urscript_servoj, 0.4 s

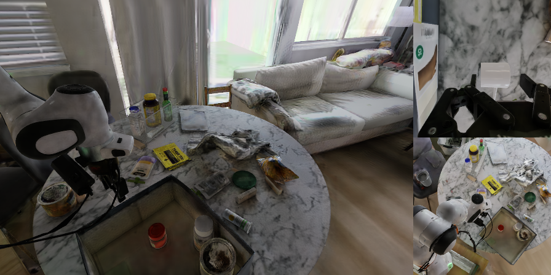R joints -19 7 11 -154 0 163 -7, 405 -55 50, 0 1 -100, 4 100 1, 75. Camera 232 -527 556, 67 48 -57, 59 -81 1
servoj([-0.3351, 0.1224, 0.1901, -2.6927, -0.0012, 2.8477, -0.1159])
rq_move(40)

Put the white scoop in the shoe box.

servoj([-0.3081, 0.1926, 0.1477, -2.6779, -0.0818, 2.9048, -0.0448])
rq_move(41)
